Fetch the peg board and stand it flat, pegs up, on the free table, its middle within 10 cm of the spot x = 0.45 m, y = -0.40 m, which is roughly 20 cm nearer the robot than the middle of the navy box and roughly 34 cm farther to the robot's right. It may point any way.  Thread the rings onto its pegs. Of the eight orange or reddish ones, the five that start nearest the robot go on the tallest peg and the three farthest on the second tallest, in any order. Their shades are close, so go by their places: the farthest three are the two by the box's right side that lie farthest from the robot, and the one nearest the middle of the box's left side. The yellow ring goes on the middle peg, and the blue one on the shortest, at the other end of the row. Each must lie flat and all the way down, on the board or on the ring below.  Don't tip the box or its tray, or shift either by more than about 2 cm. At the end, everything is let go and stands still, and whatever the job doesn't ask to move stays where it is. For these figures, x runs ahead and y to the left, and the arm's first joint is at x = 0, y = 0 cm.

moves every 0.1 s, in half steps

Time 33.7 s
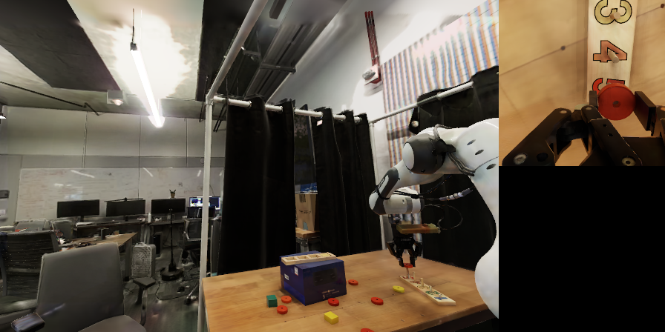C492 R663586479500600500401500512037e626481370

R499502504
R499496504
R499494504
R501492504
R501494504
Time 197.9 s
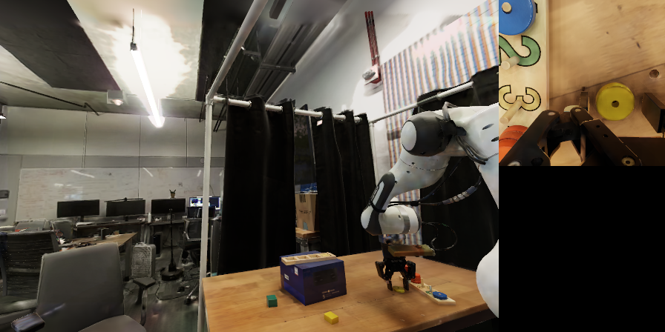C492 R638600461500600500400500506053e620472361

R502500499498500501460
R502502499498500501460
R502500499498500501460
R502500499498500501460
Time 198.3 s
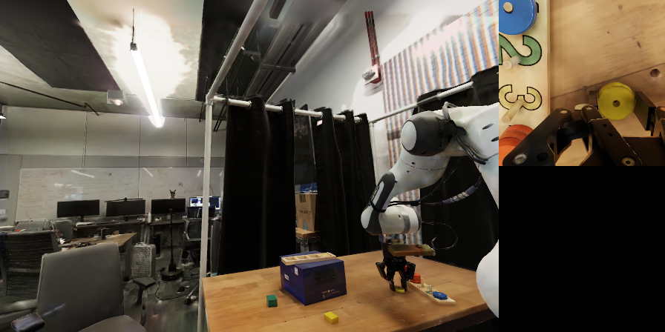C492 R638600461500600500400500506036e620472361

R502486499498500501465
R500470500498498501465
R516440497498498501465
R534414496
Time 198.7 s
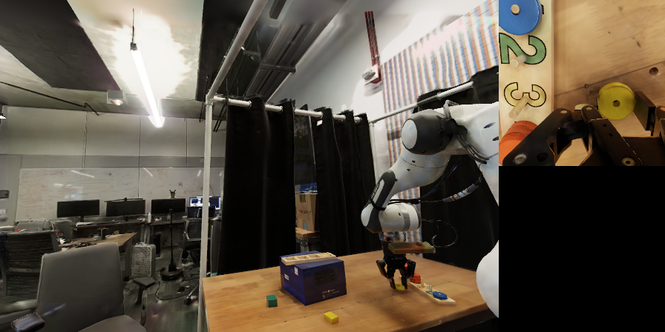C492 R639596461501600500400501506036e619471360

R532426496
R522450497
R510478499
R502496499499494503490
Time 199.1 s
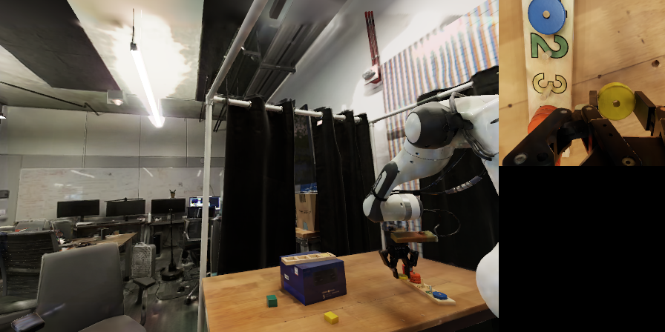C492 R643588460502600500400502507036e619469356

hold
R499502504
R497502505
R497502505
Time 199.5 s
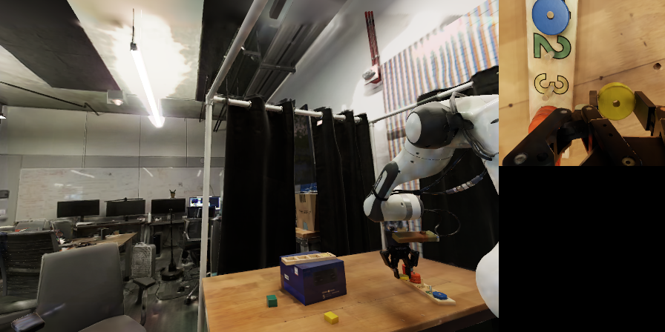C492 R643588460501600500400501505036e619469356

R495502506
R497502505
R499502504
hold
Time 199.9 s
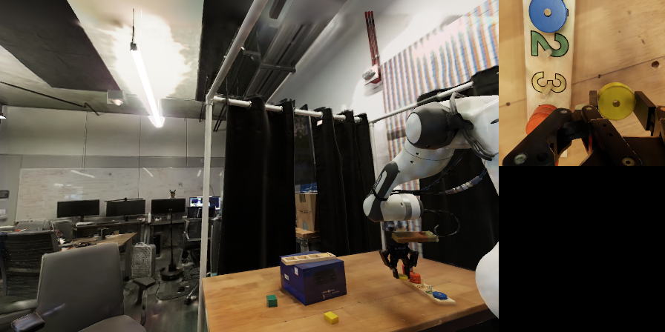C492 R643589460501600500400501505036e619469356

hold
hold
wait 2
R537488499500506500490e508500500
R609466494500514500490e522502497
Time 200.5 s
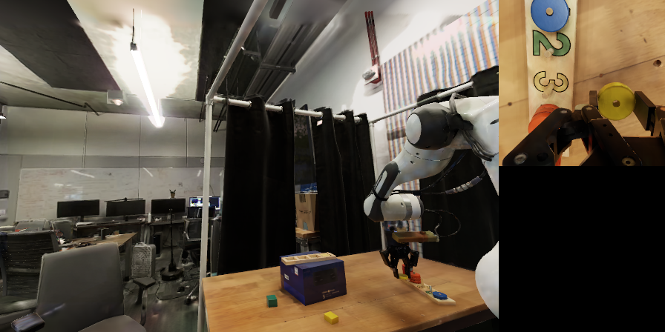C492 R645588460500600500400500506036e620469356

R641456490500516500490e529504497
R617464491500512500490e522504497
R565480495500506500490
R515496502
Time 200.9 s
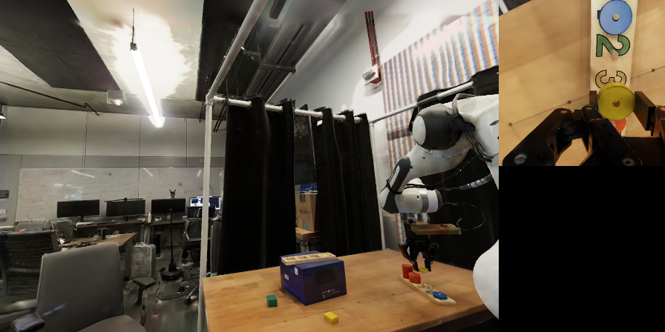C492 R662582459500600500401500513036e624469355

R493504504
R491504505
R495504504
hold
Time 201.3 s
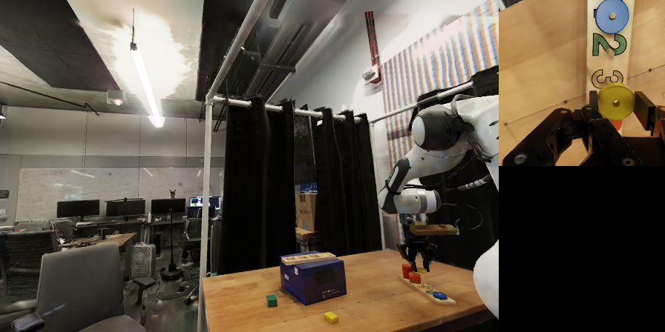C492 R661583459500600500401500512036e623469356

hold
R504498501
R504498499
hold
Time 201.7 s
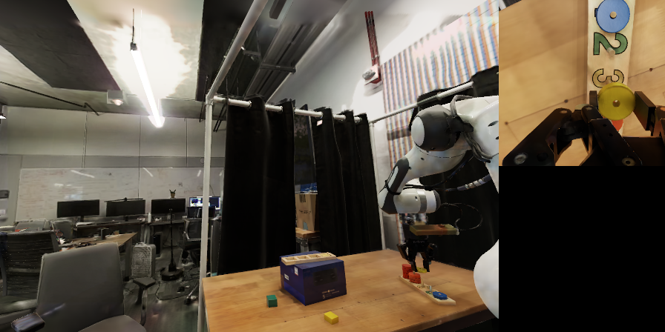C492 R661583459500600500401500512036e623469356

hold
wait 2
R500508500
R500516500
R501520502
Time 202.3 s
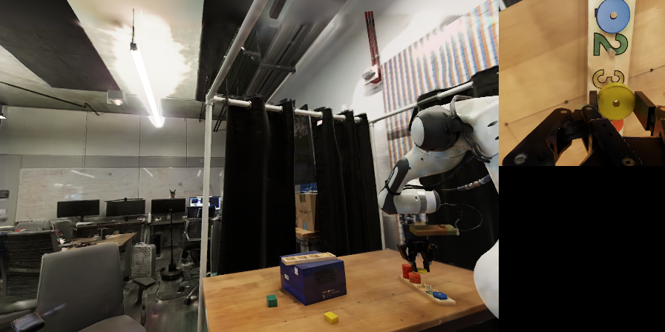C492 R661584459500600499401500512036e623470356

R501524502
R501522504
R502522506
R502520508
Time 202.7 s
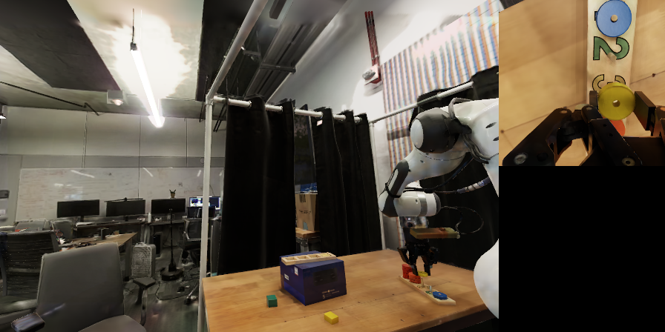C492 R661587459499600498401500512036e624470357

R502516508
R502512508
R502506508
R502504508
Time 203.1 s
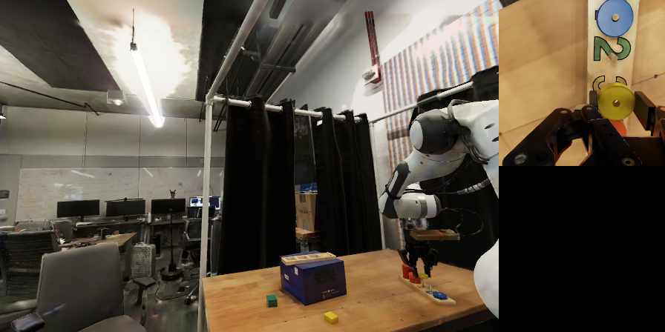C492 R661588459499600498401500512036e624471358

R502504508
R502504508
R501504504
hold
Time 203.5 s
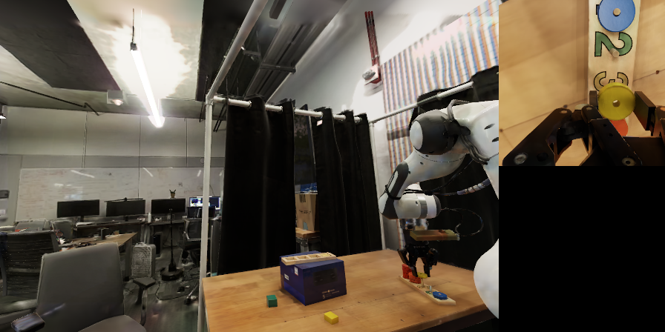C492 R661588460500600500401500512036e624471358

hold
R499502496
R499500496
hold
